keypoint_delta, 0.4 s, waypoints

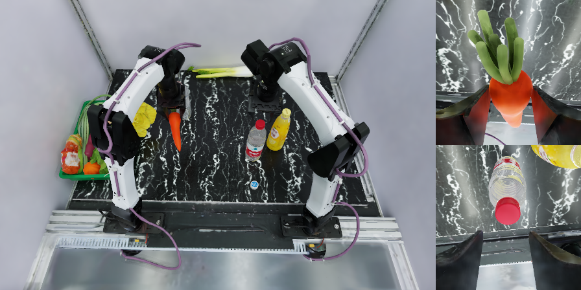R 140 616 482, 5 96 29, 99 -1 -13, 49. L -157 689 542, -1 99 14, 100 0 8, 41. Camera 884, 0 85 52, 100 0 0

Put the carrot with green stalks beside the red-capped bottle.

R500500500496500500505500499 L640588514453499508536498514
